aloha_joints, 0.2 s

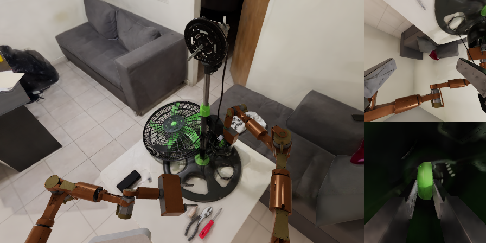R joints 33 45 -13 -42 103 79 -108, 891 -507 106, 0 0 -100, 86 52 0, 16. L joints -34 86 -8 -100 -59 43 144, 515 -225 313, 0 -85 -53, 100 0 0, 78. Base. Head 0 60. Camera 230 -150 1187, 62 -9 -78, -16 -99 -2
[-0.597, 1.508, -0.137, -1.747, -1.032, 0.759, 2.518, 0.93, 0.585, 0.783, -0.226, -0.736, 1.801, 1.374, -1.885, 0.20, 0.000, 0.000, 0.000, 0.000, 1.050]

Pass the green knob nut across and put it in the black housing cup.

[-0.597, 1.508, -0.137, -1.747, -1.032, 0.759, 2.518, 0.93, 0.582, 0.783, -0.226, -0.736, 1.801, 1.371, -1.885, 0.15, 0.000, 0.000, 0.000, 0.000, 1.050]
